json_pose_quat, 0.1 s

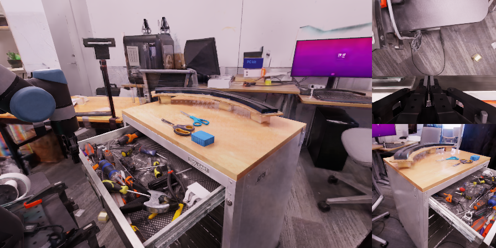R 228 201 -60, 0 0 -100, -2 100 0, 1. Camera 188 -482 294, 58 72 -39, 77 -64 -3
{"arm": {"position": [0.228, 0.201, -0.060], "rotation": [0.000, 0.012, -1.000, 0.000], "gripper": 0.001}}

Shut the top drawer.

{"arm": {"position": [0.239, 0.201, -0.060], "rotation": [-0.001, 0.012, -1.000, 0.001], "gripper": 0.000}}
